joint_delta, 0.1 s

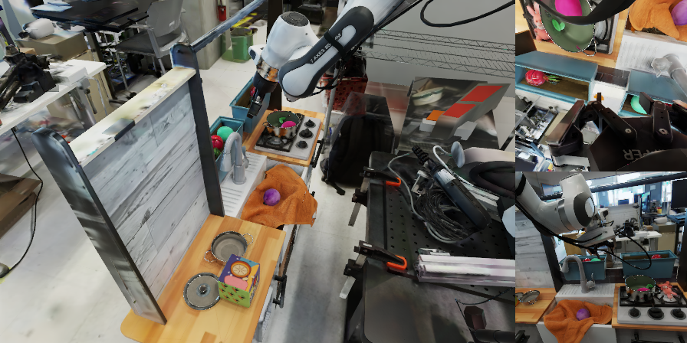R joints -25 53 6 -87 -19 166 -15, 757 -264 370, 39 -17 -91, -13 96 -24, 69. Camera 437 581 883, 25 -71 -66, -94 -34 1

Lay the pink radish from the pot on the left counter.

R479467485440470516471495
